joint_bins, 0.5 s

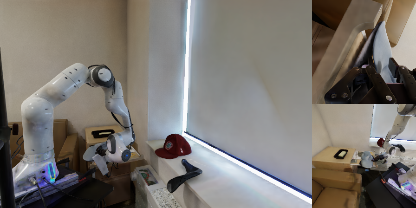R joints -21 46 -6 -133 79 102 -112, 387 45 13, 24 92 -30, -25 36 90, 37. Camera -369 -801 521, 88 45 -12, 46 -89 2

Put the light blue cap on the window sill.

128 128 128 128 128 128 128 104
